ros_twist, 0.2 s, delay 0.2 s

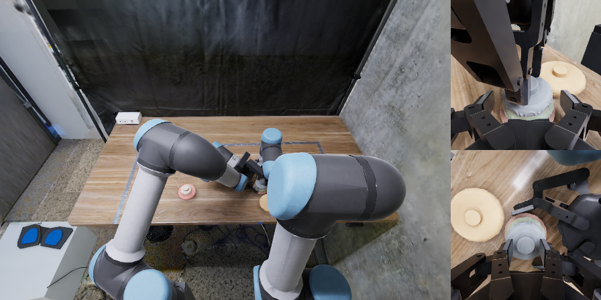R 471 -149 72, 1 0 -100, 77 64 0, 37. L 471 -145 34, -46 -78 -43, -86 51 0, 85. Camera -121 44 930, 68 -2 -74, -3 -100 0

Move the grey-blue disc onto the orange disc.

right_twist: {linear: {x: 0.004, y: 0.000, z: -0.001}, angular: {x: 0.00, y: 0.02, z: -0.12}}
right_gripper: {position: 0.037}
left_twist: {linear: {x: -0.004, y: -0.002, z: -0.005}, angular: {x: 0.00, y: 0.00, z: 0.00}}
left_gripper: {position: 0.085}
